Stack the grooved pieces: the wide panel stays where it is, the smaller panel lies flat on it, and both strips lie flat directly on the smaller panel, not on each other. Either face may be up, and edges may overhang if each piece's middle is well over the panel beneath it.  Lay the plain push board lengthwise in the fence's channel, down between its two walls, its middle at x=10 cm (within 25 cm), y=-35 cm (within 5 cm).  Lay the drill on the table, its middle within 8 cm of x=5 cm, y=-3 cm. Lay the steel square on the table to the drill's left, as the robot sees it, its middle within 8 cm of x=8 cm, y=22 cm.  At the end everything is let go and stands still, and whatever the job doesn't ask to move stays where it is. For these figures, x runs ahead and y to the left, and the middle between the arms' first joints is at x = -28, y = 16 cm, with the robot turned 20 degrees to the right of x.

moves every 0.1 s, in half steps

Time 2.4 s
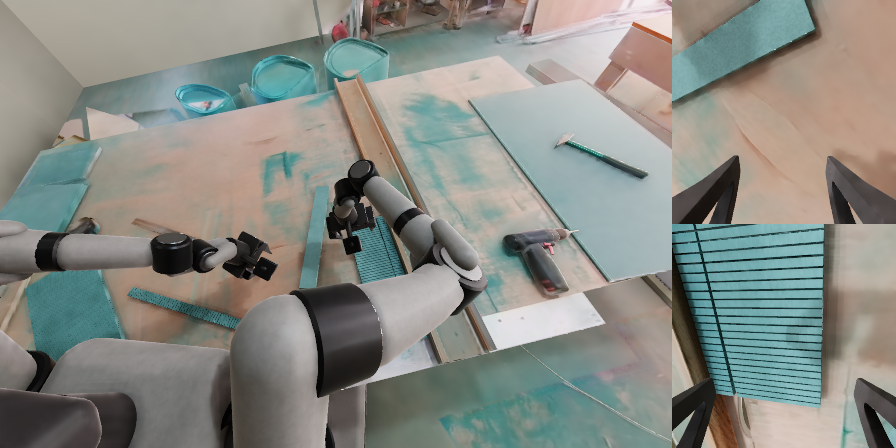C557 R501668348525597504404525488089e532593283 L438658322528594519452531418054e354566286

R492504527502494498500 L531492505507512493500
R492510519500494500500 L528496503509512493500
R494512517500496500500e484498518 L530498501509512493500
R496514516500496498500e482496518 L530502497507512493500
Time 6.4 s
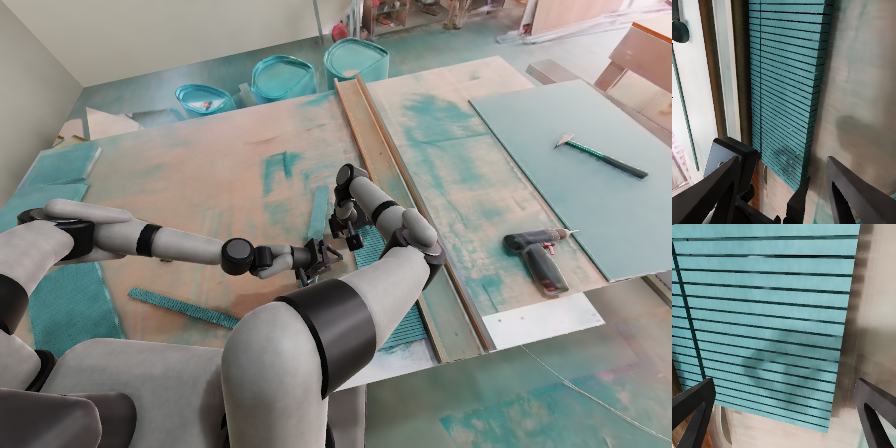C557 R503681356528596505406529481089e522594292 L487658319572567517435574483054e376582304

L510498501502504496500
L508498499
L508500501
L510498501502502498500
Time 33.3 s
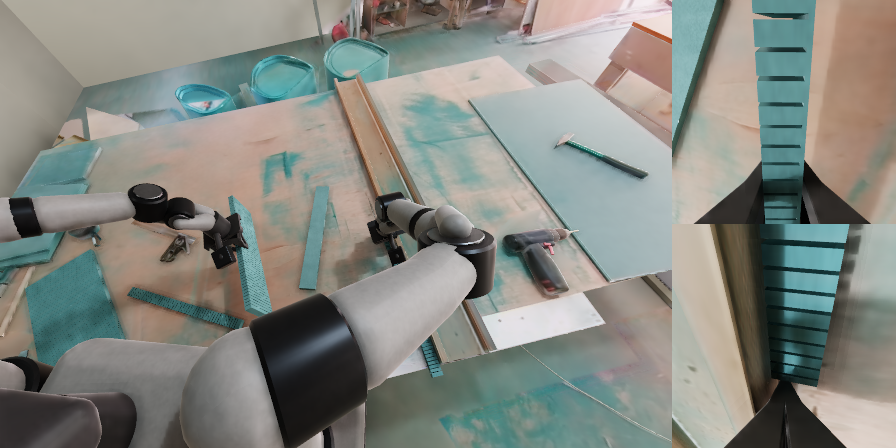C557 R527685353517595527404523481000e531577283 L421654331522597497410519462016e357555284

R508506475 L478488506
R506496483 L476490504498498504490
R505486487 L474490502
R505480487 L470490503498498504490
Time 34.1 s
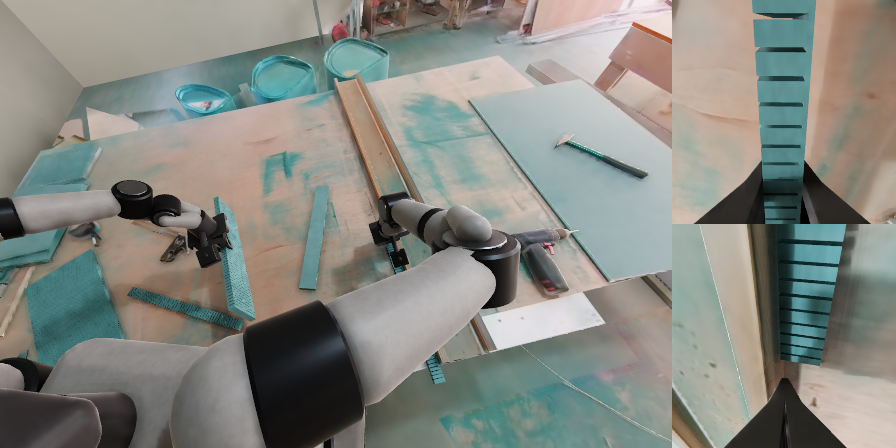C557 R528679349517595527404522481000e533572279 L410654330514599493409510460016e356553280

R505484491 L478490502
R505482487498504500500 L478490502500498502490
R506478483498508502500 L474490502498498504490
R510472483498510502500 L468490501499498506490
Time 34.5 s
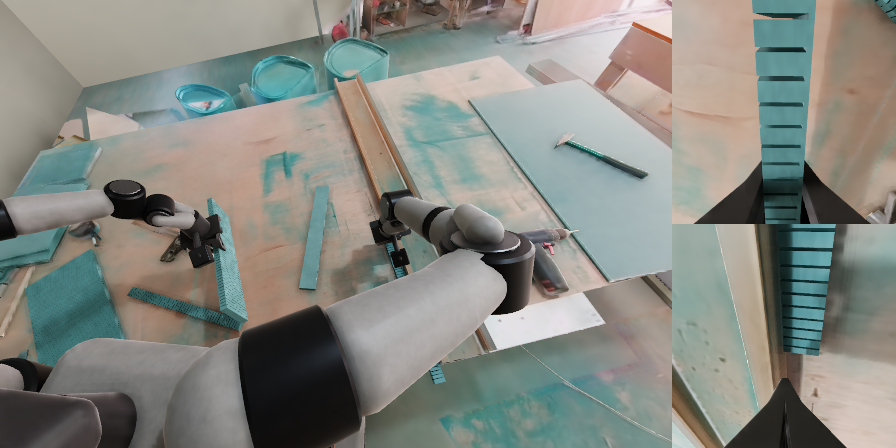C557 R529675347516595526403521485000e535569276 L405653329511599492409507459016e355552279

R513470485498510500500 L468490501499498506490
R509472485498510500500 L472490499499498506490
R508484479498512502500 L470492501
R513494471498514502500 L470490501498498504490
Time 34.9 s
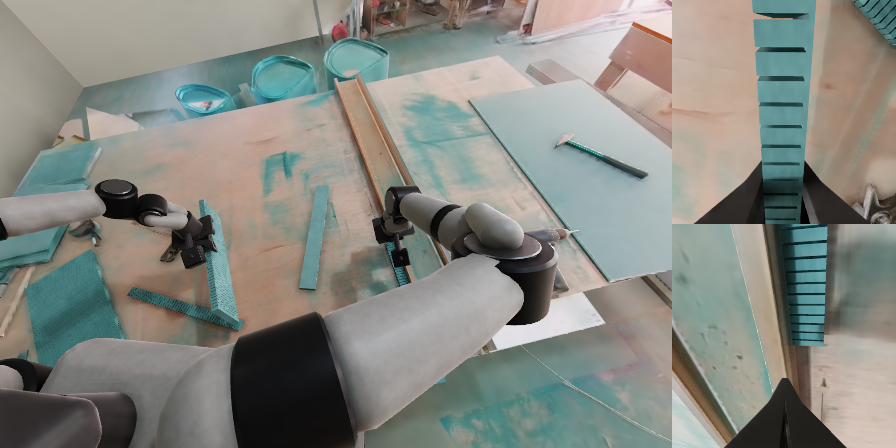C557 R530671344517596524402519493000e536565273 L399653328507599490409503458016e354551277

R517500466496516502500 L468492501499498506490
R515496468496516502500 L470490501499498506490
R512494473498516502500e516496474 L472490499499498506490
R510496473498516502500e516498474 L470492499499498506490
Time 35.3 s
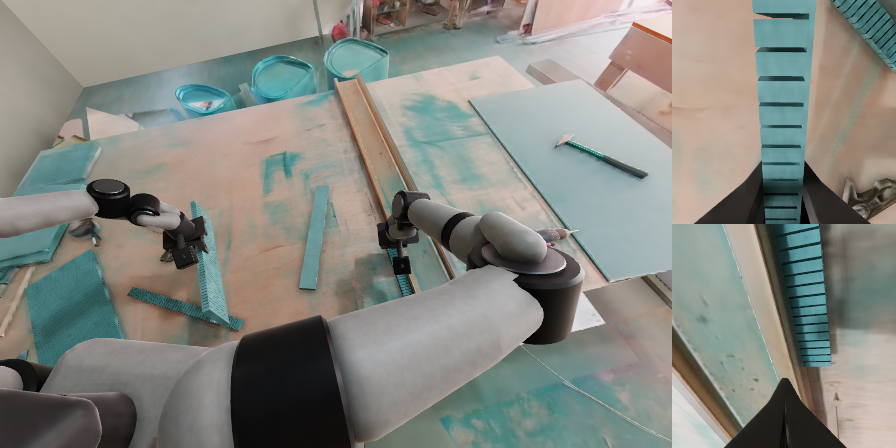C557 R532671338518596520402518503000e538564269 L393653327503599488410497457016e353551275

R512498473498516504500 L470492499498498504490e491500487
R511498471498516504500 L470492499499498506490e491502487
R512496473498516504500 L468494499501498506490
R512498473498516504500 L473496494498500504490
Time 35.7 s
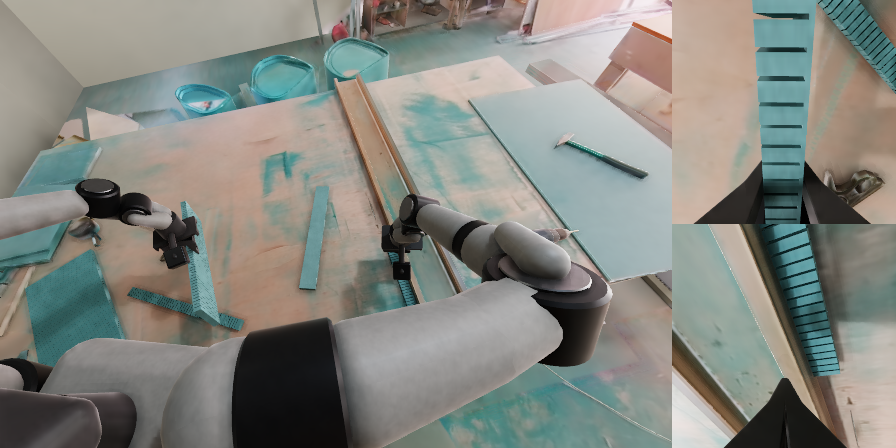C557 R534670334517597517402514515000e540563265 L387652327499599487411494456016e352550273

R513500469498516502500 L473496494498500504490
R511498469498516502500 L471498495497500506490
R511498469498516504500 L465498493497498506490
R511496471498516504500 L467496495499498506490
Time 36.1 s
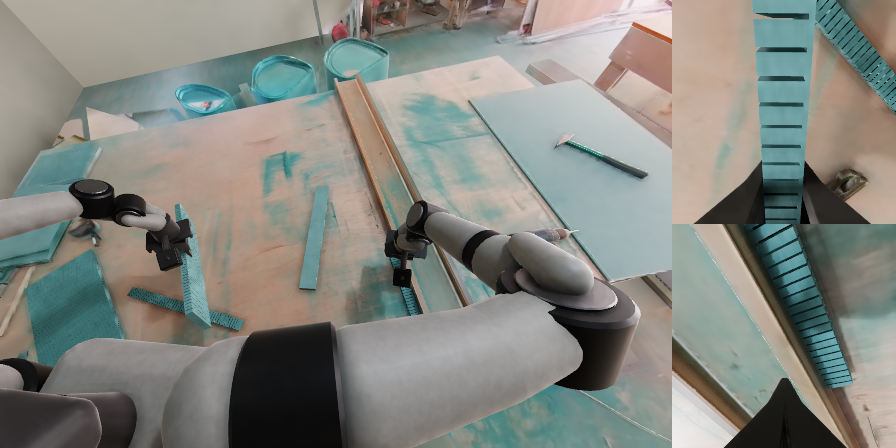C557 R536670328516598515404512526000e542561261 L382652325496599484411489456016e351550272

R513496471498516502500 L467496495499498506490
R511496471498516502500 L468496497499500506490
R509496471498516504500 L468494499499500506490
R511498471496516504500 L468494497499498508490
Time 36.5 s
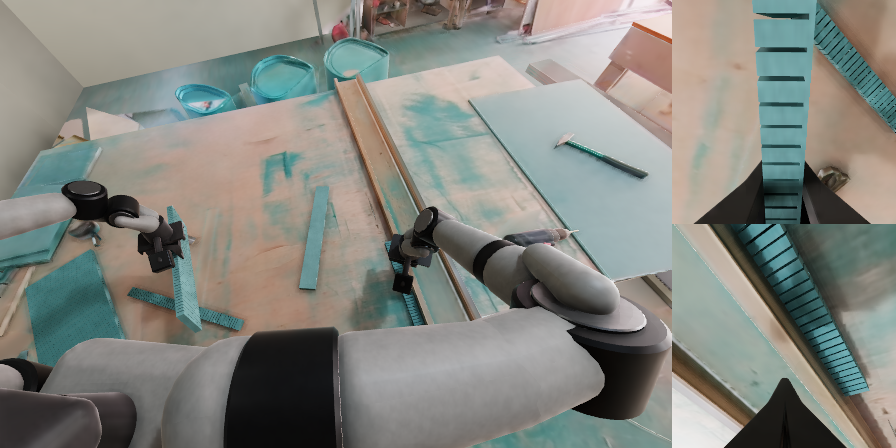C557 R538670322514598512407509536000e543560257 L376653324492598482412485455016e351550271

R511498469496516502500 L467494495499498508490
R511496471498514502500 L468492497499498506490
R509498469498514504500 L466492499499498506490
R511498471498516504500 L466492501499500506490
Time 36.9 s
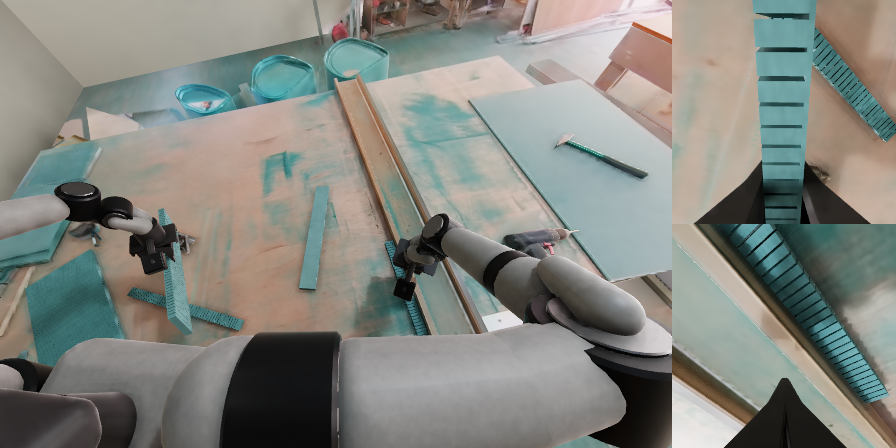C557 R540669317513599509412508546000e543558253 L370653322488597480413480455016e351550270

R509498469498516502500 L468492499499500506490
R509498469498516502500 L468494497499498508490
R507498471498516504500 L468494497499498508490
R509498471498516504500 L468494497499500506490
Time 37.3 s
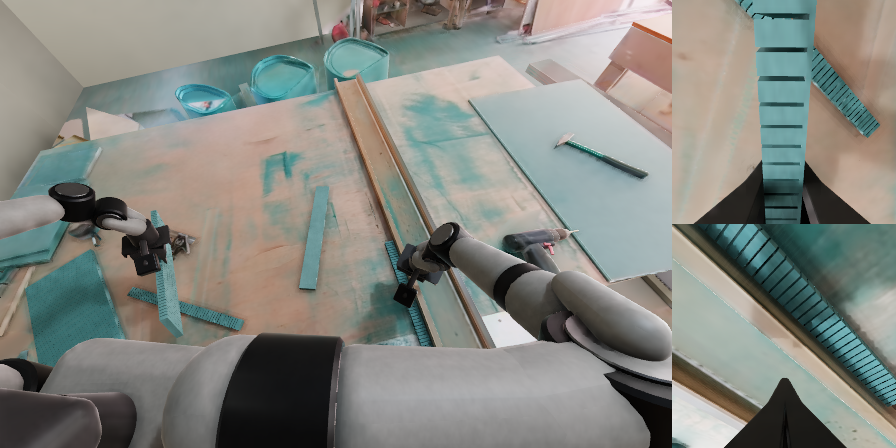C557 R542669312511599507417506556000e544557249 L365653321484596478414475455016e350550269

R509498469498516502500 L466494497499500506490
R509498467496516502500 L466494497499498506490
R509498469498516504500 L465496495499498508490
R510498473498516504500 L467498495499498508490
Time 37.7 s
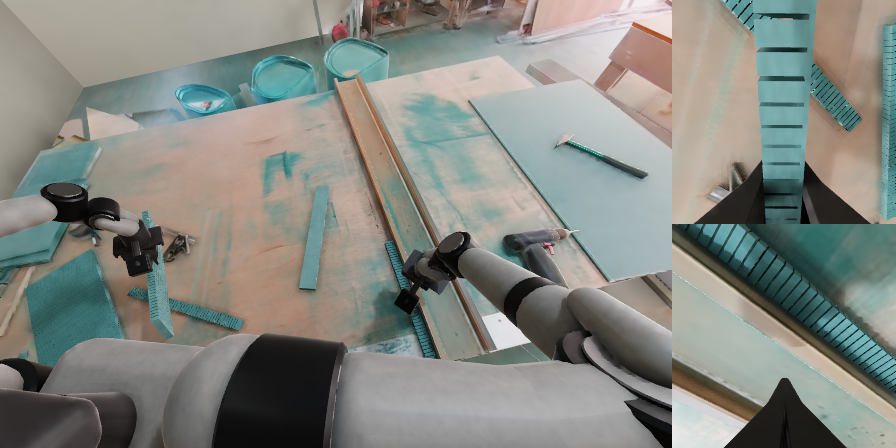C557 R544669306510599504424505565000e544555245 L359652320480595477416471454016e350550268

R507498471498516504500 L467498495499498506490
R505498471498516504500 L465498493497500506490
R507500467498516504500 L465498493497500506490
R509500469498516504500 L467498495499498506490
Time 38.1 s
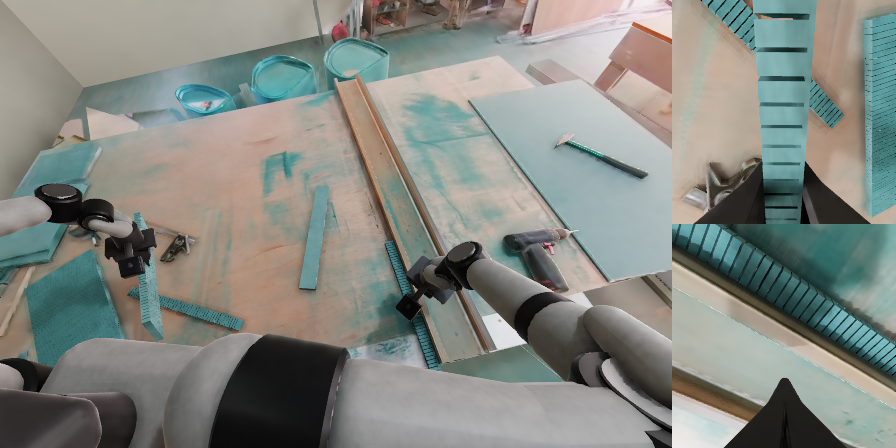C557 R545669301507600502432504573000e543554241 L353653319477594475417467454016e350550268

R507500471498516504500 L469498495499498506490
R505500471498516504500 L467498493497498508490
R503500470498516504500 L465500491497500508490
R505502467498516504500 L465500491497500506490
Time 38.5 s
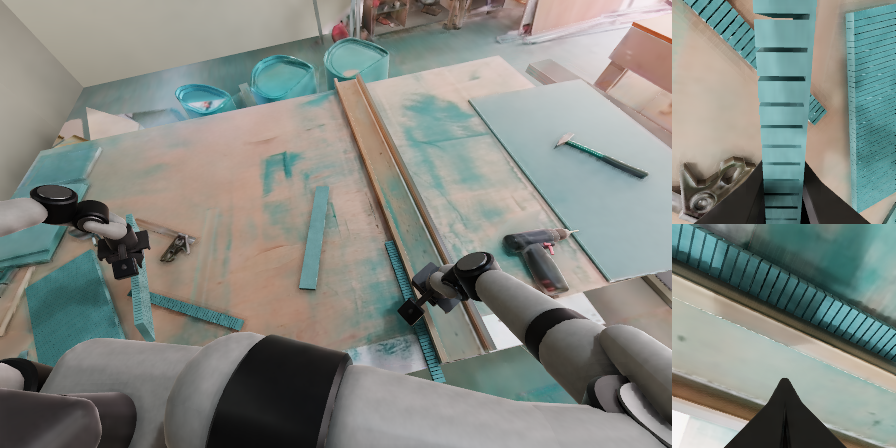C557 R547669295505600501440503580000e543553238 L347653318473592473419463454016e350550268

R505502467496516504500 L467500493497498506490
R505502471496516504500 L467500495499498506490
R505502469498516504500 L467500495499498506490
R505502467498516504500 L467500493497498506490
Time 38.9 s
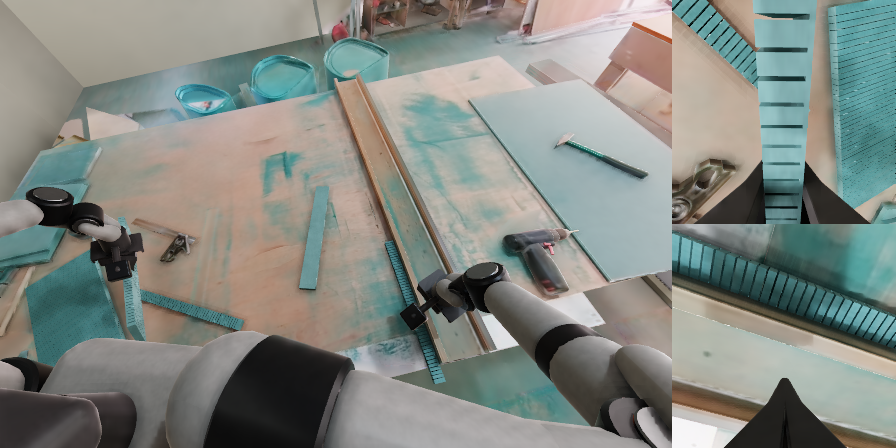C557 R549669290503600499449502586000e543552235 L341653317470591471421459454016e349551268

R505502465497518506500 L467498493497498506490
R503502472499518506500 L467498495497500506490
R505502471498516504500 L470498497499500506490
R507504467498516504500 L470500497499500508490
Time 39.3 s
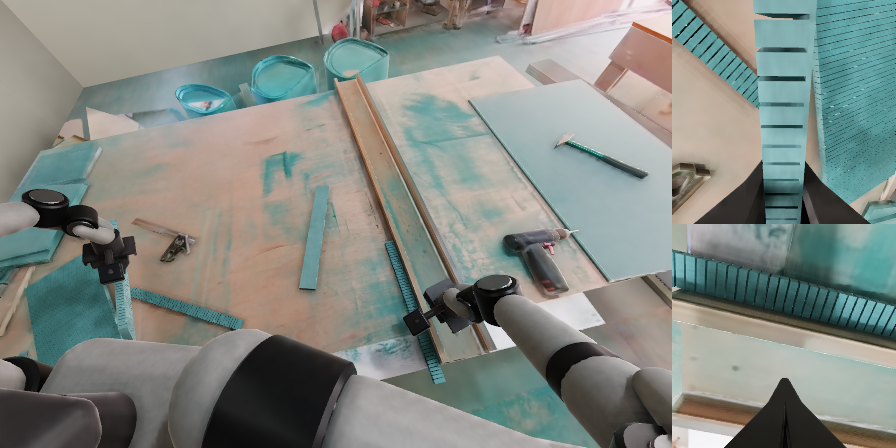C557 R550669285500600497460503592000e542551231 L335654315466589469424455454016e349552268

R505502471498516504500 L472500497499500506490
R505502471498516504500 L468500497499498506490
R505502469498516504500 L468500497497498506490
R505502469498516504500 L472500497499500506490
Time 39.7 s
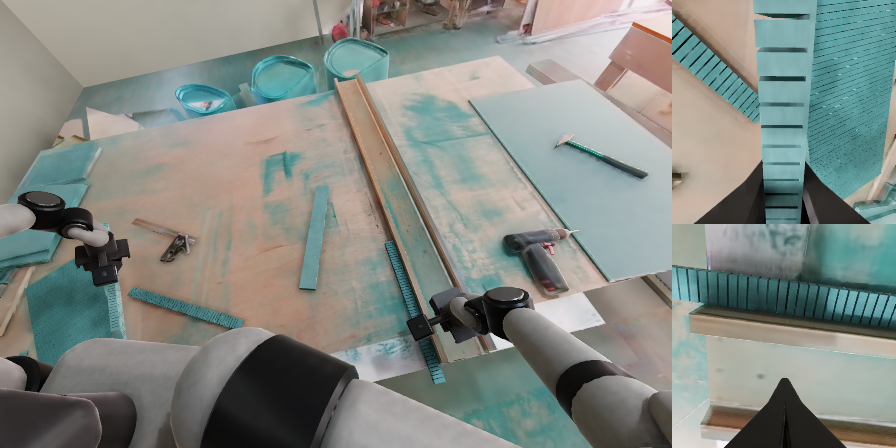C557 R551669279497600496470503595000e541550229 L329655314463586466426450454016e349552269

R505502469501518506500 L472500499499500506490
R508502473501518506500 L472502497499500506490
R509502469498518504500 L468500497499500506490
R509502469498518504500 L472502499498498504490
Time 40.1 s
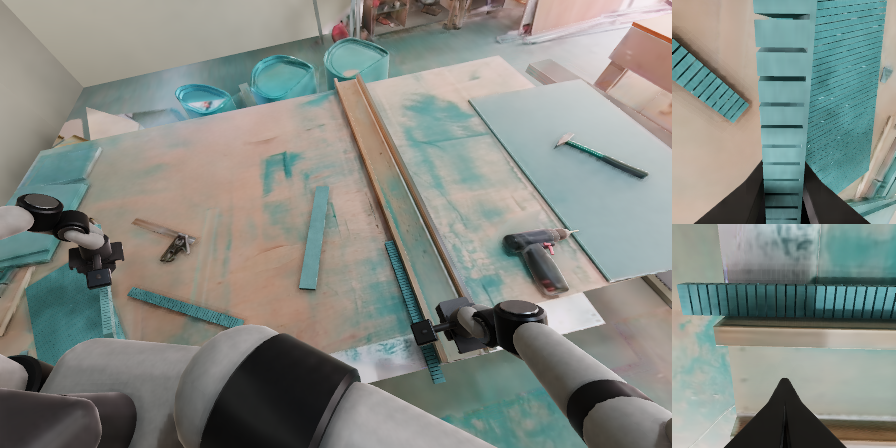C557 R552669274493600496481503598000e540549226 L323655312459584464429446455016e349553270

R507502469498516504500 L472502499499498506490
R509502469498516502500 L472502499499500506490
R509502471500516504500 L472502499499500506490
R509502471500516504500 L470502497497500506490
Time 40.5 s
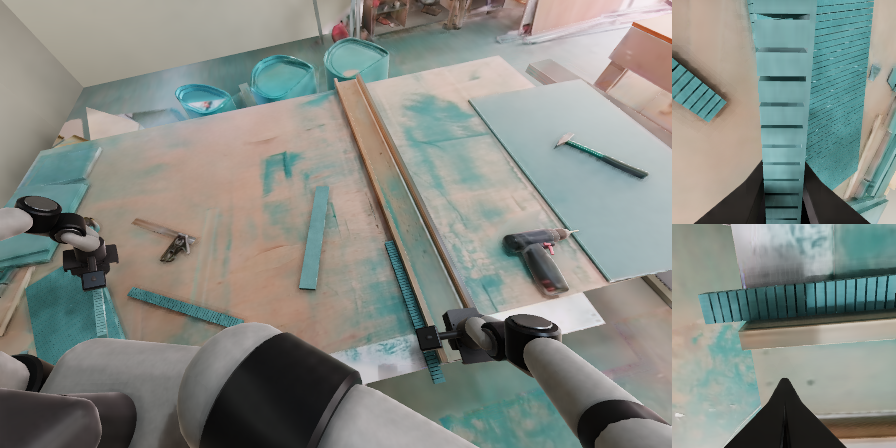C557 R554669269490599496491503600000e539548224 L317656311456581462432442455016e349555271

R509502471498516504500 L472502499497500506490
R506502473498516504500 L474502498
R506502475500512502500 L472502499498500504490
R506502477500510502500 L470502497499498506490
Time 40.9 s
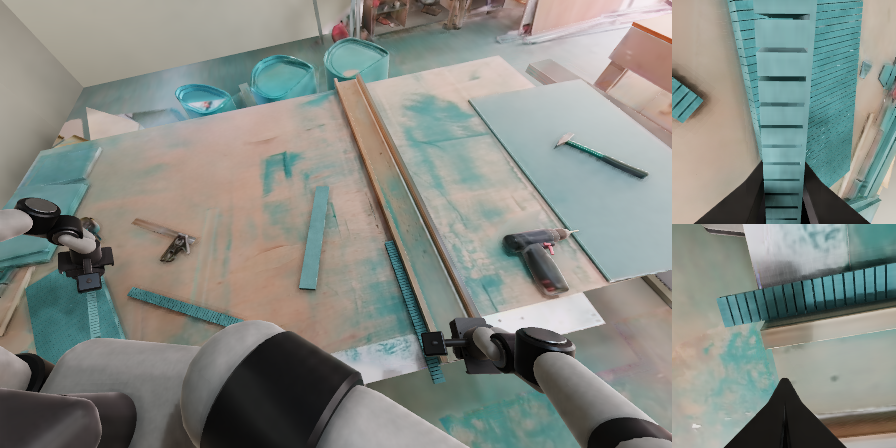C557 R555669265488599496500504600000e539547223 L312657310453579461434439456016e349556273

R506502479500510502500 L468502497499498508490
R506502481500510502500 L472504497499498506490
R502504480500510504500 L470502499499500506490
R504502480500510504500 L470502499499500506490
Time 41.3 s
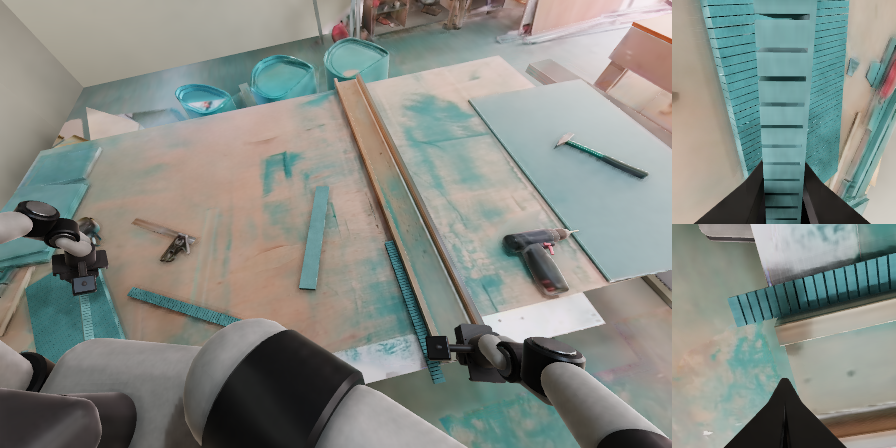C557 R556670261486599496506505600000e538547222 L306658309450576459437435456016e349558274

R504502480500510502500 L470502497497498506490
R504502484500508502500 L478502500
R503504486500506502500e503496508 L478502498498500504490
R503504488 L474502496499500506490e494512501
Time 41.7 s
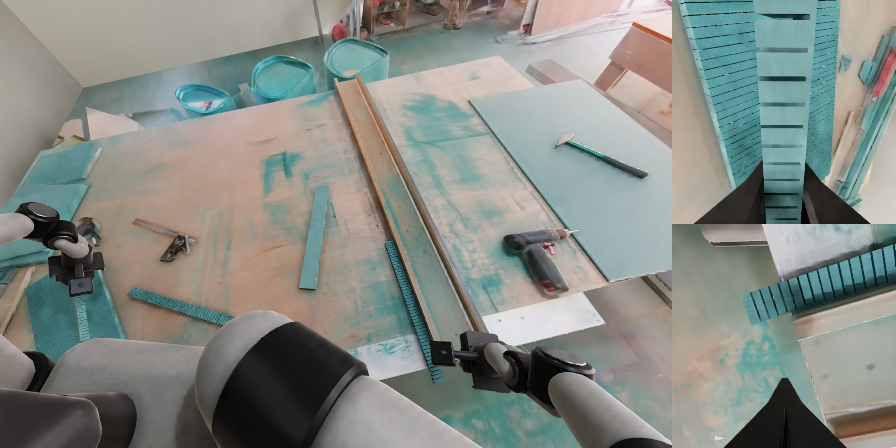C557 R557670258485599496511506599000e538547222 L302660308448574457440433457016e349561276

R499506490500504502500 L470502497499500506490
R499506488 L467502487495498507490
R499506490 L464500485495498507490
R501506490500504500500 L469502493497500506490
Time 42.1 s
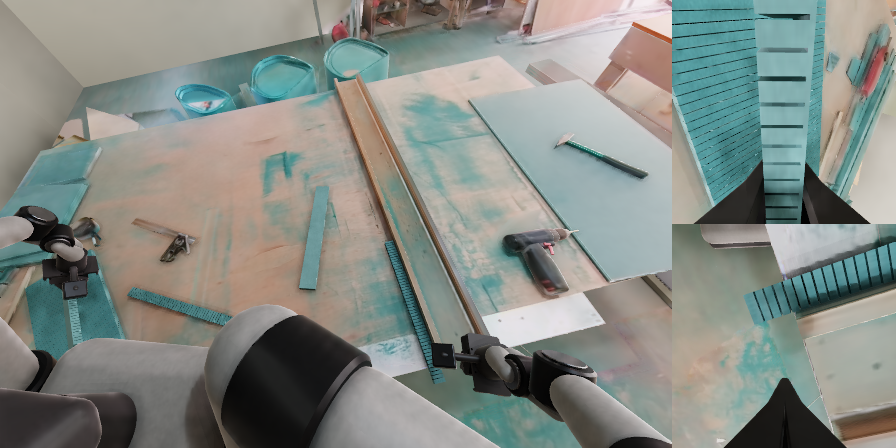C557 R557671257484599496513506599000e539547223 L295661306445570455443429458016e349564277

R499506490 L474504498499500506490
R501506494 L472504499499500506490
R501508492 L469504495499498506490
R501508492 L473502492497498506490
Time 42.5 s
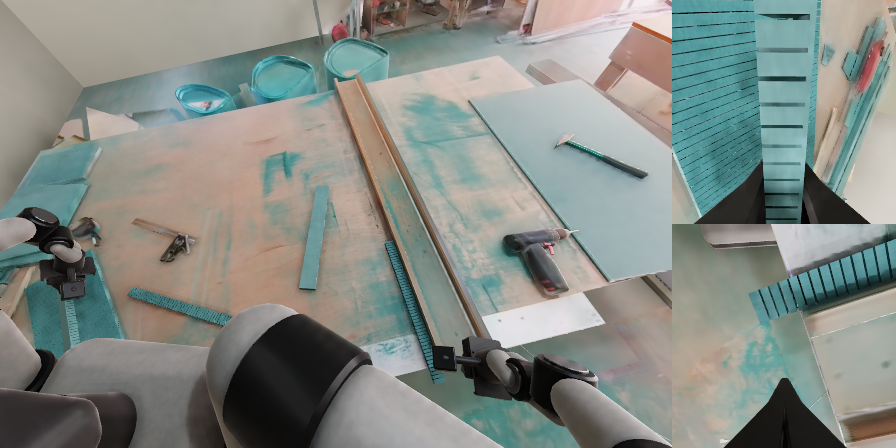C557 R557672255484599496514506599000e539547223 L290662306443568454446427458016e349567280

R499508494 L473504492496500504490
R500508496 L475508494498500504490
R499508494 L475510494
R497508494 L479508494498500504490
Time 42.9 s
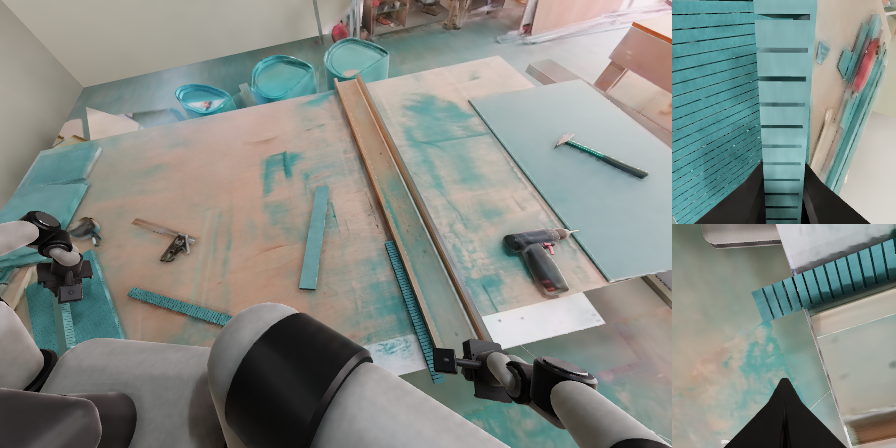C557 R558673255484599496515506599000e539547224 L286664304442566453448425459016e350570282

R500508496 L481508494
R498508496 L481508494
R498508496 L483508494500498502490
R498508496 L485506493
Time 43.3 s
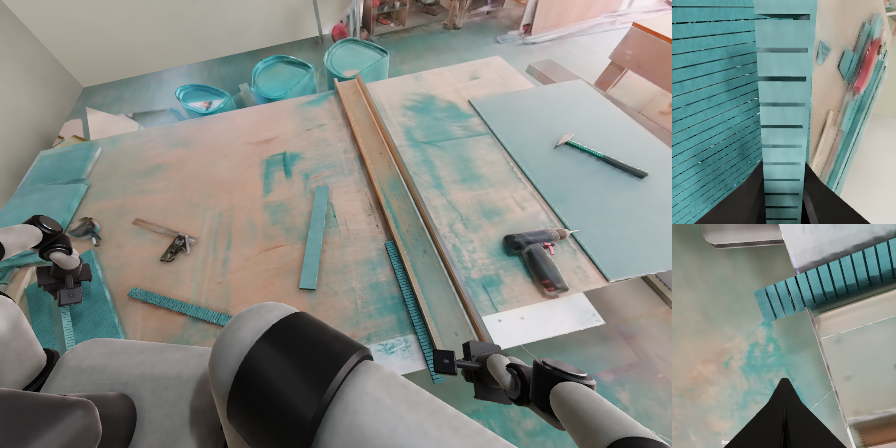C557 R558674254484599496515506599000e539548224 L284667303442566452449425459016e350573283

R500506496 L487506495498500502490
R500506496 L487504495
R498506496 L489506495
R498506496 L489504495
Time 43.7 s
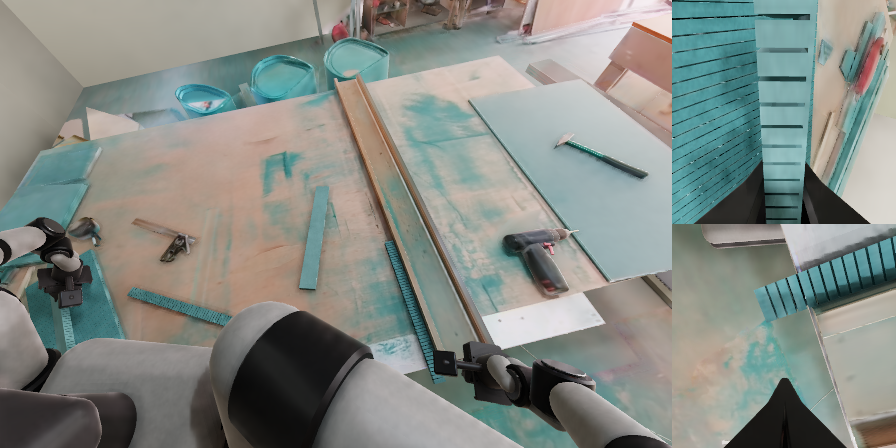C557 R558674254484599497515506599000e540548225 L282669303441565452449424460016e351576284

R498504498 L491500495
R498504498 L492500497
R498504498 L490500497
R498504498 L489502495
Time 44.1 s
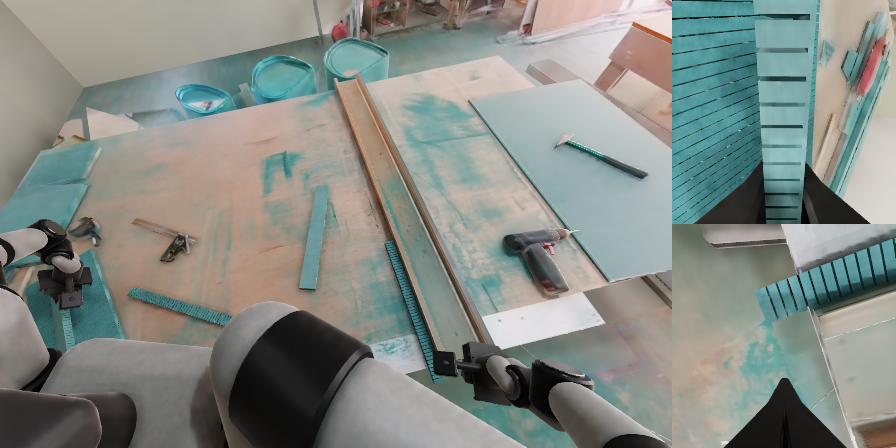C557 R558675254484599497515506599000e540548225 L281670302441565452449424460016e351577285

L491500495
L492502497
L490502497
L492502497
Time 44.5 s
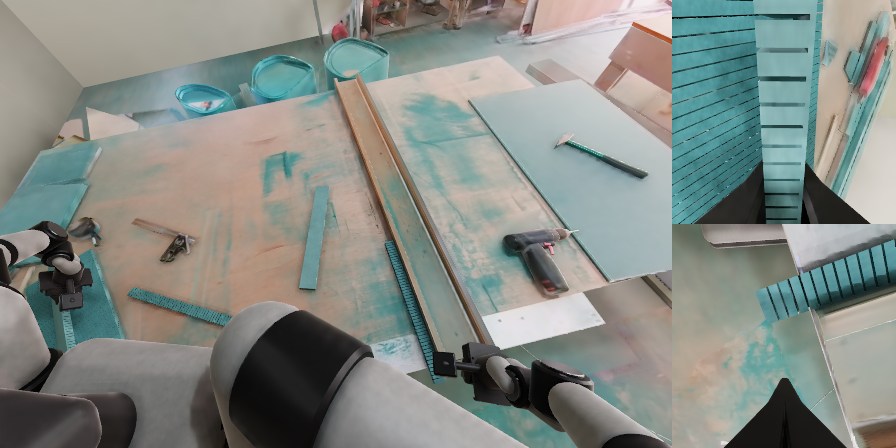C557 R558675253484599497514506599000e540548225 L281672301441565452449424460016e351578285

L492500497
L492502497
L492502497
L494502497
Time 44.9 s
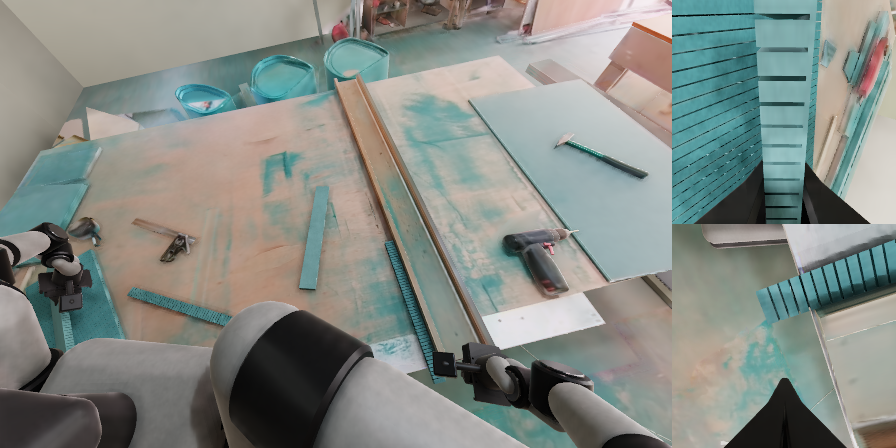C557 R558675253484599497514506599000e540548225 L280672301441565452449424460016e351579285

L496502498
hold
L498500498
hold
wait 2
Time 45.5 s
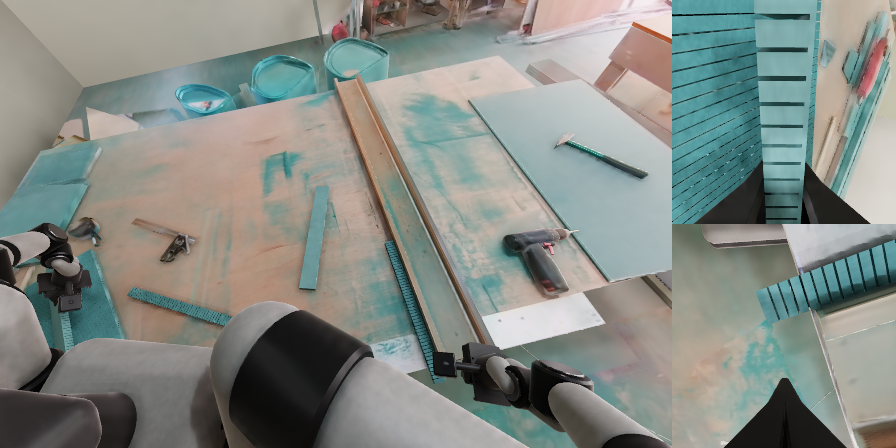C557 R558675253484599497514506599000e540549226 L279672301441565452449424460016e351579286

R498512502500502502500 L500500500500500502534
R498524502 L500500500500500502534
R494530503 L500500500500500500526
R494526505 L496496500500500502507
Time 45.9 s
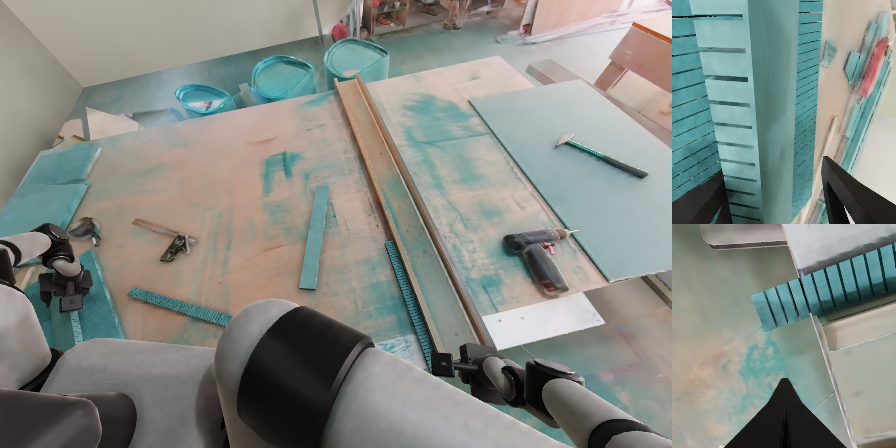C557 R557679254483599497514506599000e542551229 L280672301441565452449424460048e351579285

R494524505 L502502502502500498500
R494526503 L505508506506500495500
R490528503 L507512505507500493500
R492528503 L507512505505500493500
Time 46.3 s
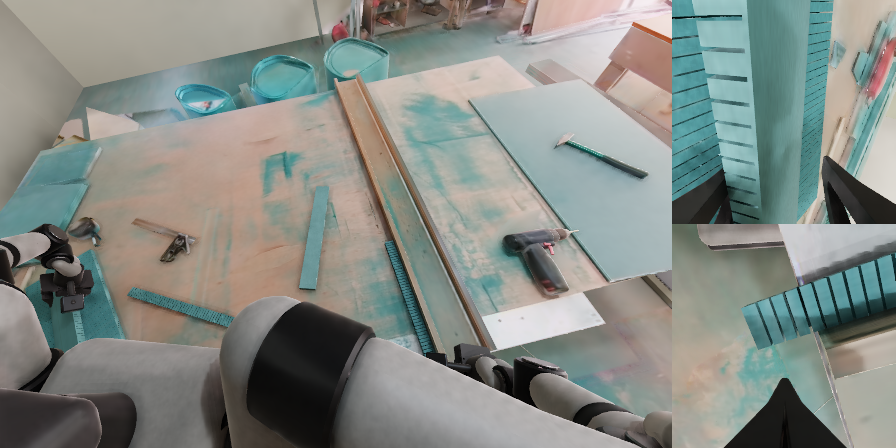C557 R556684254483599497514506599000e543554232 L281674301443568454447426458049e351579285

R484518501 L511512509507500491500
R476508498 L513512513509500489500
R472502499 L513508511509500489500
R470498505 L513506511509500489500
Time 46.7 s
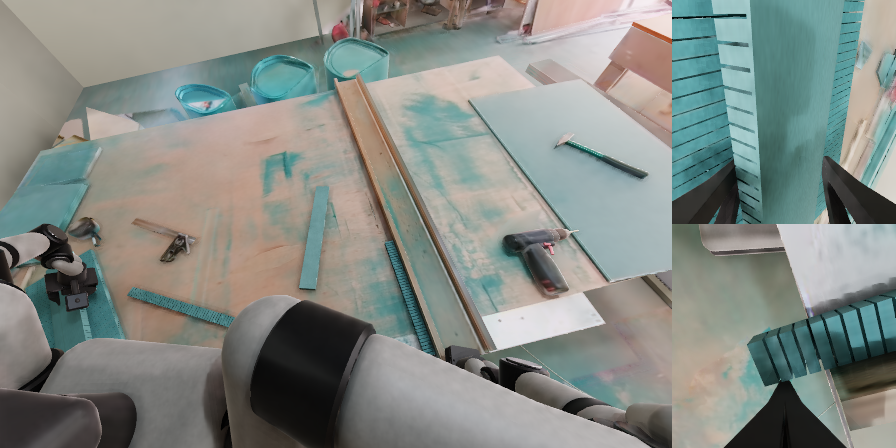C557 R551687253483598496514507599000e544556233 L283676304448574458442433453049e351579285

R477496508500502500500 L513504511509500489500
R473496509500500504500 L515504513509500489500
R484496503 L511502509505500491500
R480496502498502502500 L511496511507500491500
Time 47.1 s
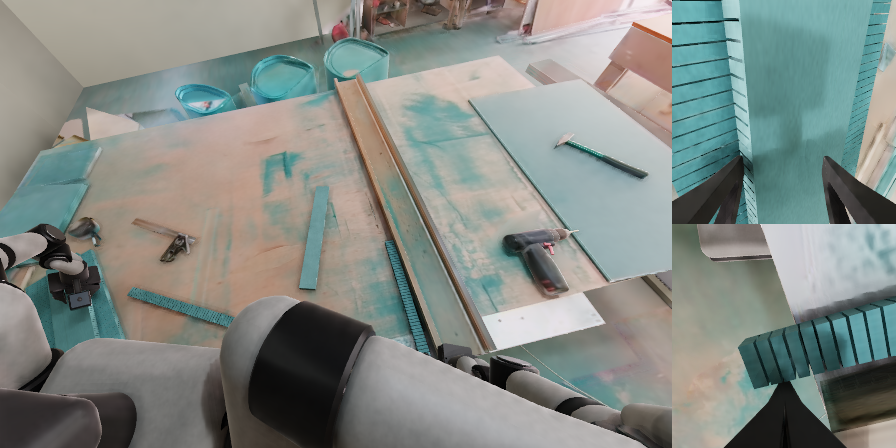C557 R547687254481598496514506599000e544555232 L286678306453579462438439450049e350578284

R474496506498502504500 L513492511507500491500
R469496509499502506500 L515488515509500489500
R477496508 L517492514509500489500
R475498508499500506500 L517490510507500491500
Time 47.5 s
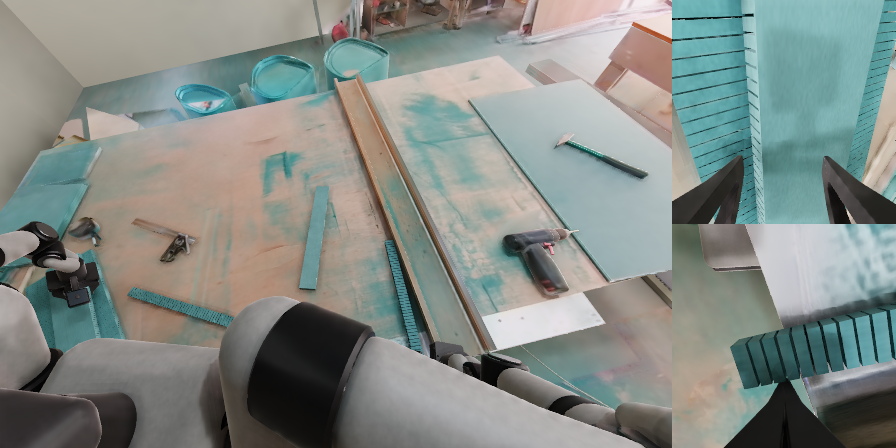C557 R542686255479598496514507599000e544555232 L288676307457584466435445447049e349575282

R472498507497500506500 L517486506506498495500
R467498509497502506500 L515482509506498495500
R469498511 L509484509
R475498508498500504500 L513482505506496499500
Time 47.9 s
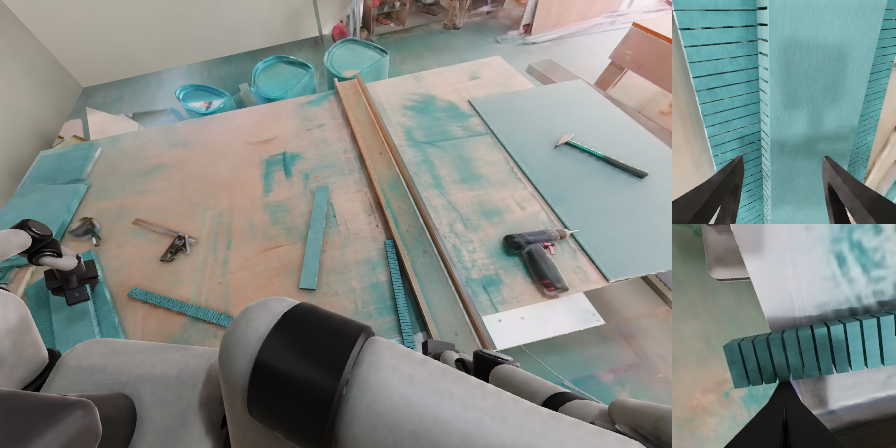C557 R538687257476597495514508599000e544555233 L291674308460586468434449445049e348571280

R476498506 L522480500508494499500
R473498509498500504500 L520476502510494499500
R473498509499500506500 L516472503510494499500
R477498508 L516476501510494501500
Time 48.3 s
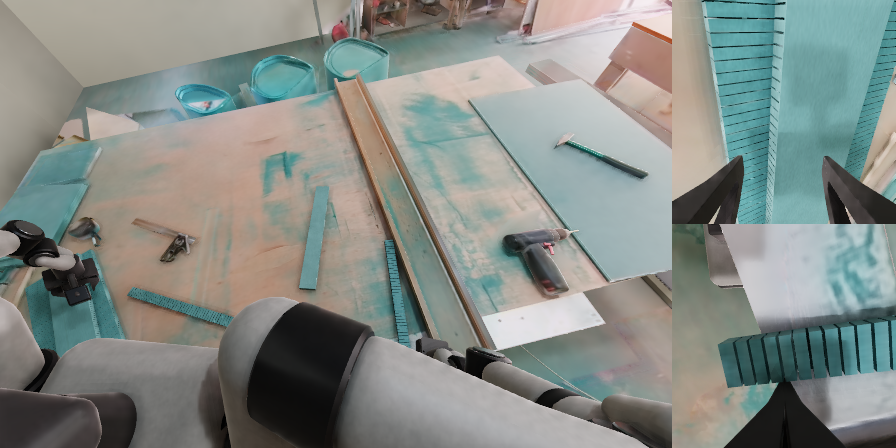C557 R534687258474596495514509599000e544556233 L295670308462588471436453440049e346565274

R475498508 L520484502510494501505
R472498507498502504500 L524488502508494499505
R472498507499502506500 L528488501508492499500
R474498506 L528488501510492499500
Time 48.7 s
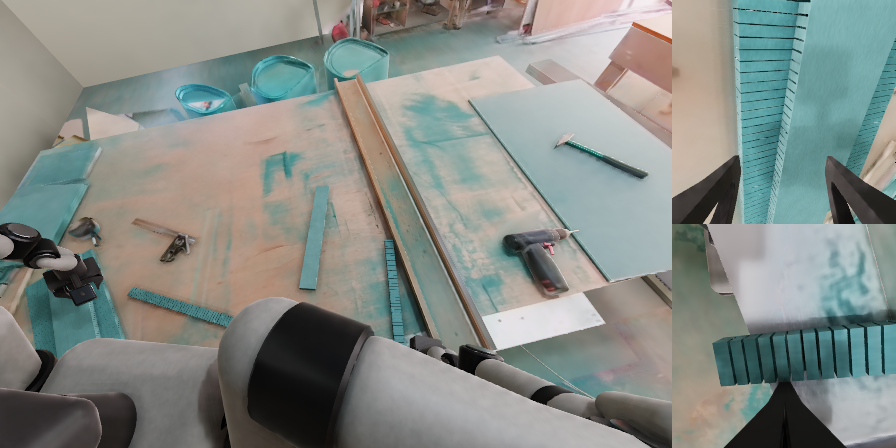C557 R530687259472596495514509599000e544556233 L301668307464590474439456434053e345561269

R472498507498500504500 L526488500510494499500
R472498507 L524492498508494499500
R474498506496500504500 L526496500508494499500
R472496507496500504500 L530498501508494499500
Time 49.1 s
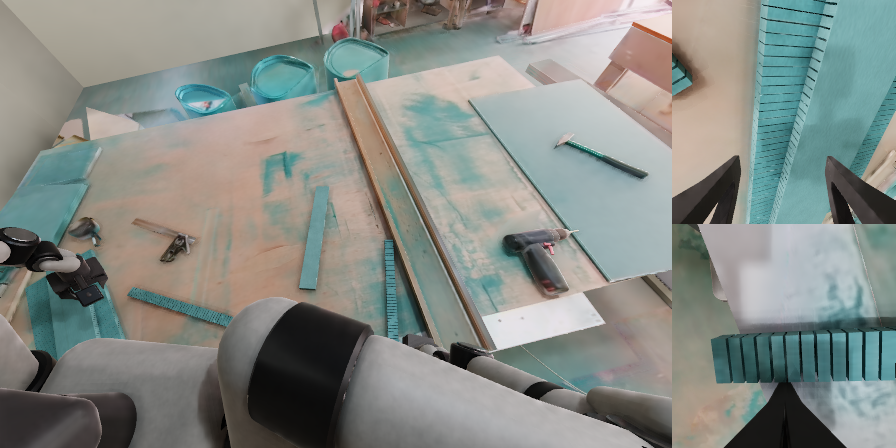C557 R525687259470595494514510599000e544557234 L306667307466591477441460429053e345557265

R475496508498500504500 L530498499508494499500
R475496508 L528498499508494501500
R485486507 L528496497508494501500
R493474509 L530498499508494499500
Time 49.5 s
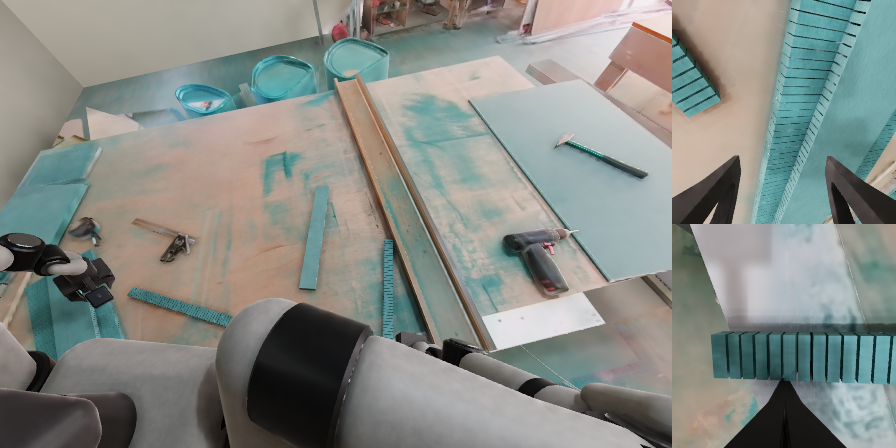C557 R521685261468595494513511599000e544556233 L312668306466592481444464425053e345555261

R503468512 L528498499508492499500
R509468507 L528498497508494499500
R505468510 L530498497508494499500
R505472510 L528498499508494499500
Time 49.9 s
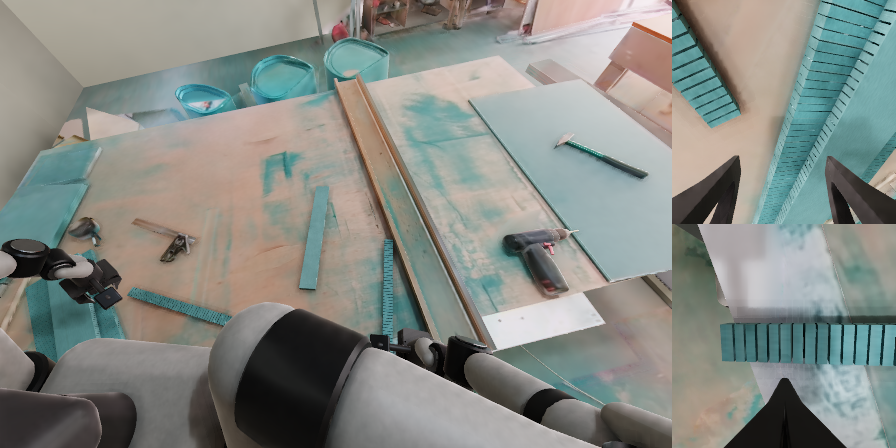C557 R522680261468595493513512598000e542553230 L318668305467593484447468421053e345553257

R505474510 L530498499508494499500
R505476510 L530498499508494499500
R505476512 L530498497508492499500
R507476511 L528498499508492499500
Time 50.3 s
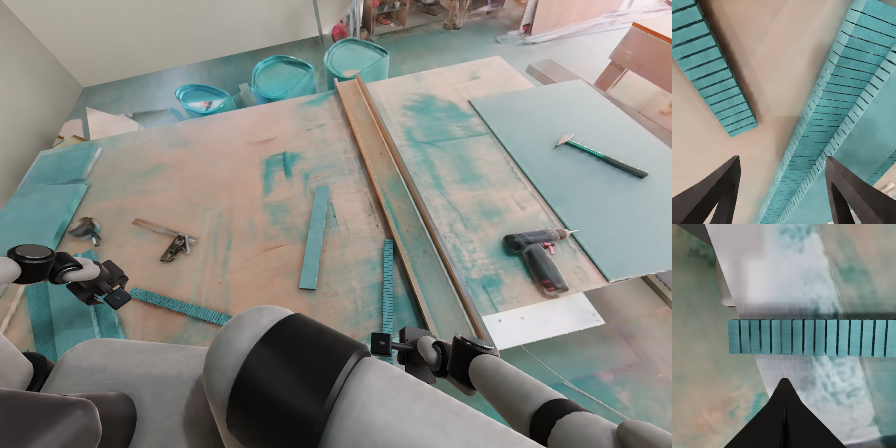C557 R523677262468594493513512598000e541550227 L324668305468594488451473417053e345552254

R501476516502496500500 L530498497506494499500
R496476520504492498500 L530498497508494499500
R494474523506490497500 L530498499508494499500
R496474520506490495500 L530500499508494497500
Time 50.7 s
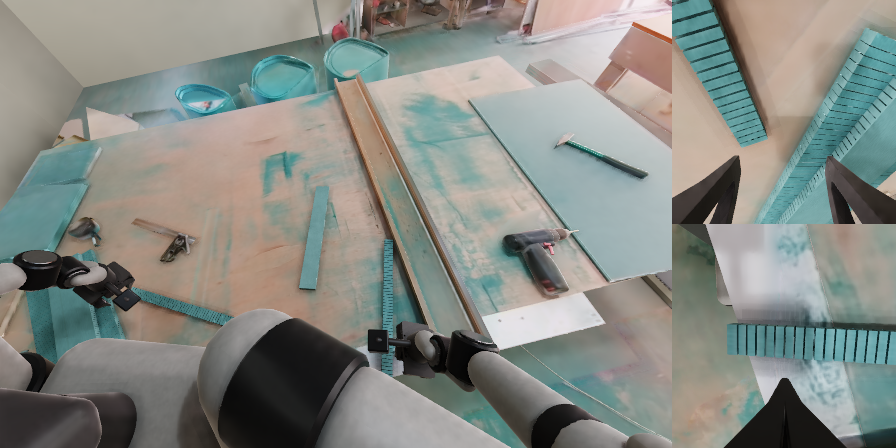C557 R521673264469595493508510599000e540549224 L329668304469595491454476414053e345551252

R500476520506490495500 L530498501508494497500
R494478525506488495500 L532498499508494499500
R495480529505488493500 L532500499510494499500
R491478531505486493500 L532500499510494497500
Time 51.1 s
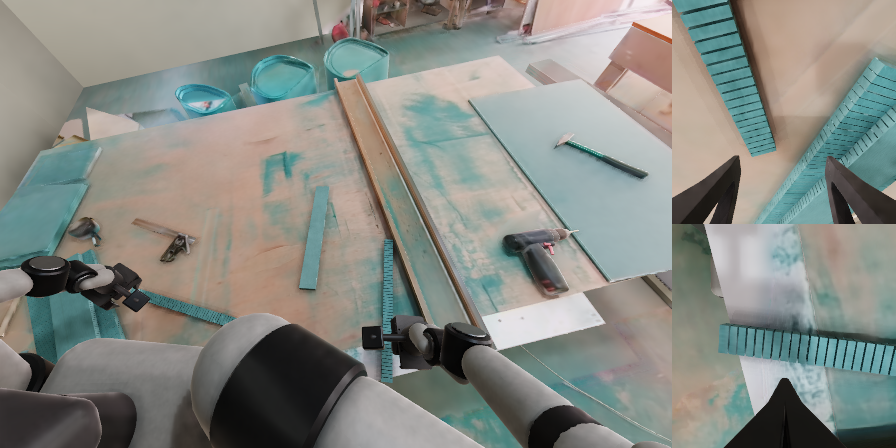C557 R519670267472596494500507600000e539548223 L335669303470595494457481411053e345551250

R493478531505486493500 L530498501510494497500
R493480529505488493500 L530498501508494499500
R491486531505488493540 L532498501508494499500
R489490533506486495540 L532500501508494497500
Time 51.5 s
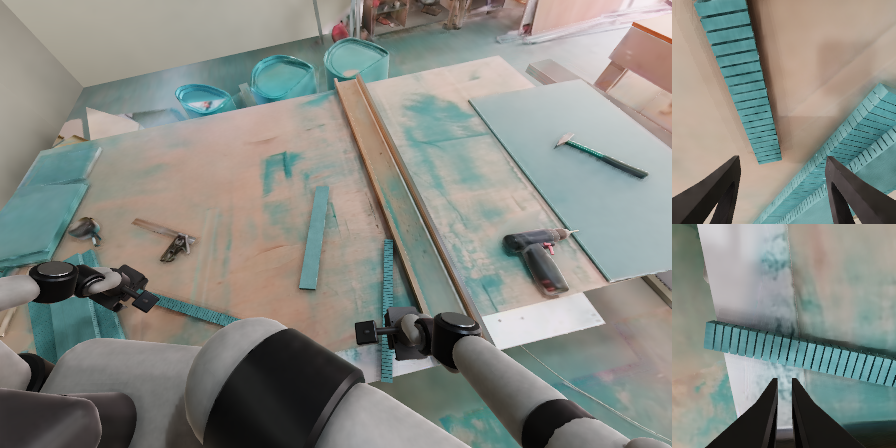C557 R518668272476597494492504600019e539547223 L341669302470595497461486409053e345550249

R487492535506486495540 L532500501510494497500
R485492534506486495540 L532500499510494499500
R485494532506486495533 L532500497508494499500
R485494534506486495519 L530498501508496499500
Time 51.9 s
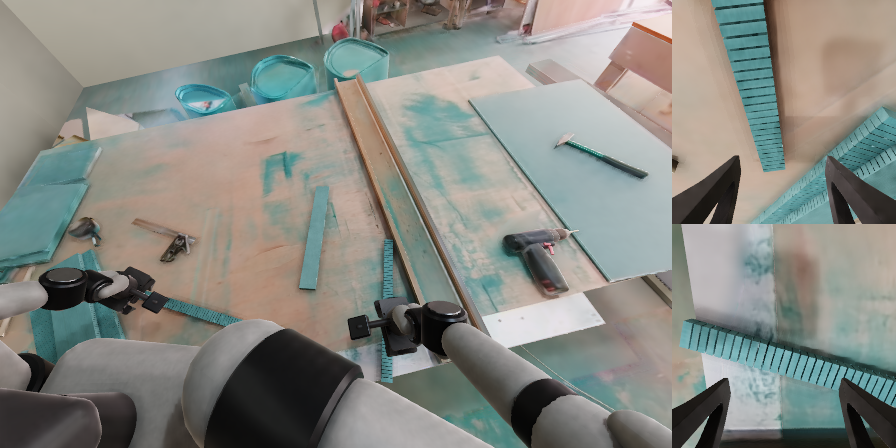C557 R515668277478598496483501598072e540549225 L346669302471596501465491407053e345550248

R485494536505488493506 L530500501508496497500
R483494536505488493500 L532502499508496497500
R483494534506486495500 L532504499506496499500
R485494534506486495500 L534504497506496497500
